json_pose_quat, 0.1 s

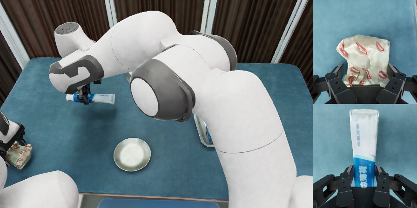R 517 277 90, 6 7 -100, -100 -7 -7, 39. L 289 505 26, -1 -1 -100, -96 26 1, 78. Camera -113 -39 819, 63 4 -77, 4 -100 -2
{"right": {"position": [0.517, 0.277, 0.090], "rotation": [0.047, -0.731, 0.681, 0.001], "gripper": 0.039}, "left": {"position": [0.289, 0.505, 0.026], "rotation": [0.007, 0.607, -0.795, -0.001], "gripper": 0.078}}

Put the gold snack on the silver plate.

{"right": {"position": [0.517, 0.278, 0.090], "gripper": 0.000}, "left": {"position": [0.287, 0.504, 0.059], "rotation": [0.002, 0.610, -0.792, 0.000]}}
